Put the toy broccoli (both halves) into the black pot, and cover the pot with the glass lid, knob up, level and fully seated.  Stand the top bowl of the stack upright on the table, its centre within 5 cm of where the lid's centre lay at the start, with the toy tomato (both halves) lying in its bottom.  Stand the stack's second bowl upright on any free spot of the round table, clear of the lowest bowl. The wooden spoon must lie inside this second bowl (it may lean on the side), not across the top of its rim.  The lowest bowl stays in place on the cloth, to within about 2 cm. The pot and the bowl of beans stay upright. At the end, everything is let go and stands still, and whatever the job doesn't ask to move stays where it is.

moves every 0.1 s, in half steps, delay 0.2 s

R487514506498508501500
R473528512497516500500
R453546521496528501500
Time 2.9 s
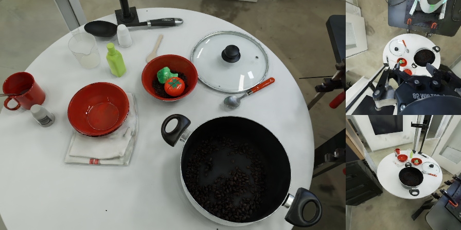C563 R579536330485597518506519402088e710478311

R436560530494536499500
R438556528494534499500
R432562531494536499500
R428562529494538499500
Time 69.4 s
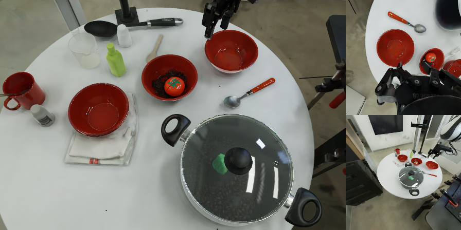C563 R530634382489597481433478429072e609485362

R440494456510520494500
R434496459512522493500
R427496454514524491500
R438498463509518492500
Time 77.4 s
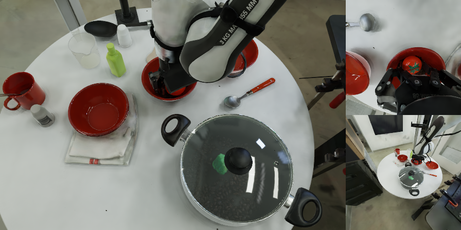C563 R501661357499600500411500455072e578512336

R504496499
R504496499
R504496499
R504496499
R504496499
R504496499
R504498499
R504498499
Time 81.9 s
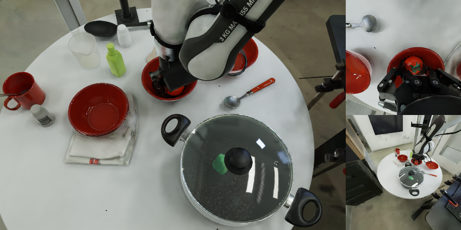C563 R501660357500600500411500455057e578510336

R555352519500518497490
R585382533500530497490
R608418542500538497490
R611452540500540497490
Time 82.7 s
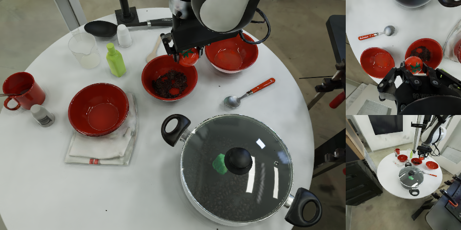C563 R513639367502600499403502474057e588491337

R591478544504544505490
R585478539504542505490
R589478541504542505490
R591480544504544505490
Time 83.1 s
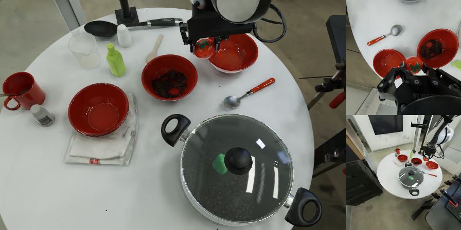C563 R524639374503600499400503492057e591488338

R586480540504542505490
R580502537505540506490
R575522534505538506490
R570536530505536506490
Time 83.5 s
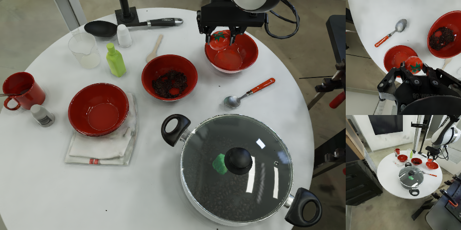C563 R535639381503600498401503510057e594486341

R551554520504526505490
R533564511504518505490
R515566503504512505490
R506560501504510505490
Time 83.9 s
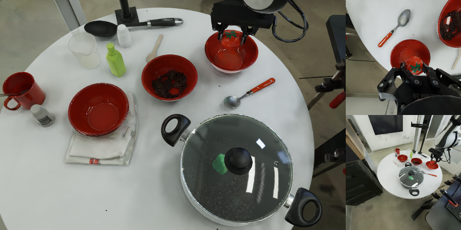C563 R544645386502600498403503523057e594487344

R497550503504508505490
R492540506505506506490
R492528509505506506490
R492522509505506506490
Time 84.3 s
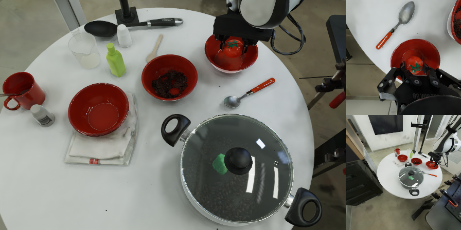C563 R546653385502600498403503525057e591493347

R495518509504506505490
R495518509504506505490
R496514508504506505490
R496516508505504503490
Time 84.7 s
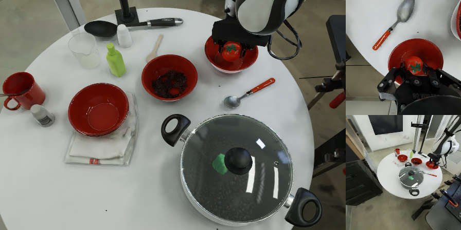C563 R546657385502600498403503526057e590496348

R498516507507504505490
R495512507507504505490
R497508505505504506490
R497504505504504505490
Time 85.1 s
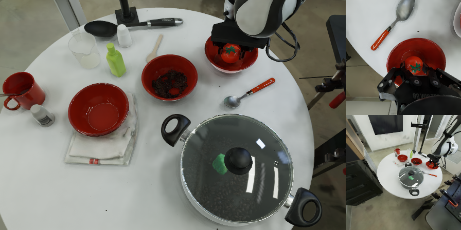C563 R546659385502600498403503526057e589498349

R497500505504506505490
R496498508504506505490
R498498507504506505490
R499498506504504505490
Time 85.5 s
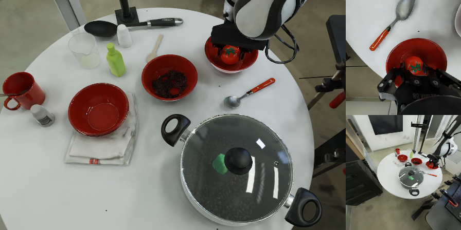C563 R545660385502600498403502526057e588499349

hold
R504500499
R506498498
R506498495
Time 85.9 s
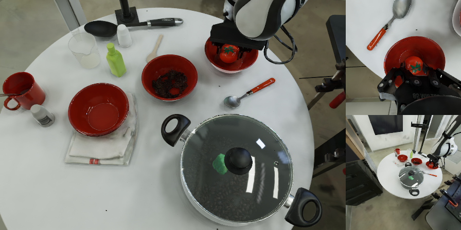C563 R545660386500600500404500527057e588499349

R506498495
R506498495
R506498495
R505498496
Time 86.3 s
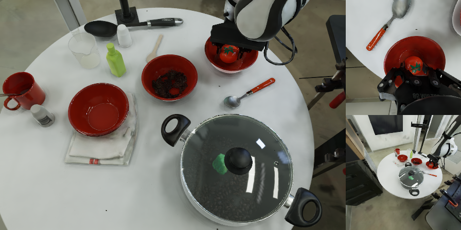C563 R545660386499600500404499528057e588499349

R505498496
R505498496
R505498496
R503498497
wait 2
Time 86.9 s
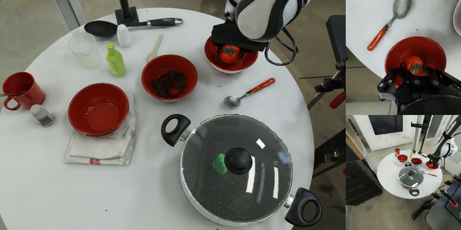C563 R545660386500600500404500528057e588499349

hold
hold
R497498500499500498514
R497498500499500498513
R497498500499500498513
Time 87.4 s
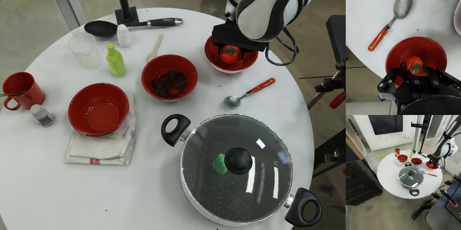C563 R546660386500600500404500528057e588499349

R496498501500500500508
R497496503
R495496504
R497496503
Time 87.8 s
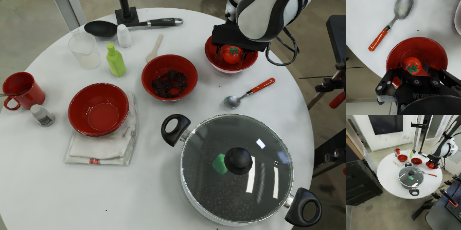C563 R546661386500600500404500528070e588499349

R497498503
hold
hold
hold
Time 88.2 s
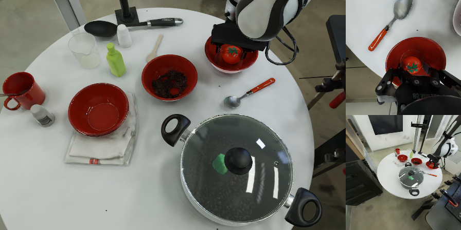C563 R545660386500600500404500528070e589498349

R500482500
R498464501
R500430500
R503404500
R496376501
R487360500
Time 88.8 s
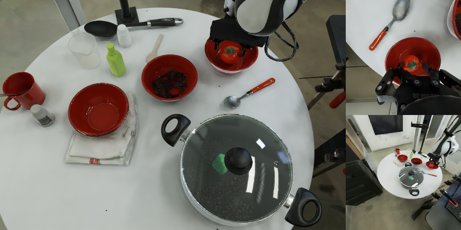C563 R544656386499600499404500528070e590495348

R464384504
R447414508
R436448514
R424480524505498496500
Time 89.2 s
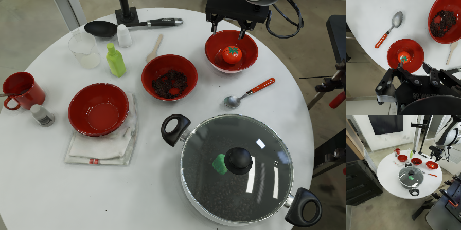C563 R539638387499600499404499529070e596484342

R413500533505498496500
R406514540505498496500
R429524536505498496500
R426528539506498495500
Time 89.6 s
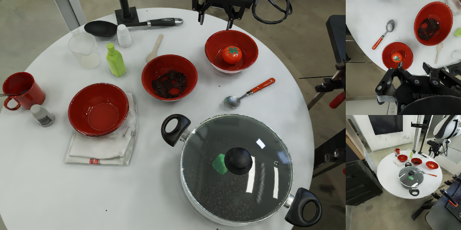C563 R528630387498600498404499529070e596483340

R421530540506498495500
R407526541506498495500
R426524536506498495500
R421526537507498496500
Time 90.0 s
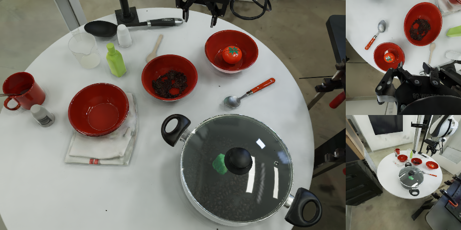C563 R517630390498600497404499529070e592488341

R417526538507496496500
R405526543507496496500
R424526537507498496500
R423538538507498496500
